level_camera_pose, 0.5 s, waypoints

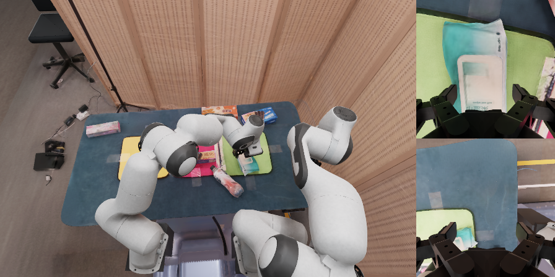R 418 874 405, 0 100 -1, 0 -1 -100, 85. L 205 1127 550, -2 100 -2, -96 -3 -26, 80. Camera 1183, 0 86 50, 100 0 0
R605718351500600499500499400085 L551782388498600498404497474080

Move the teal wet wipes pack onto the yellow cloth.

L552784389500600500404500471080
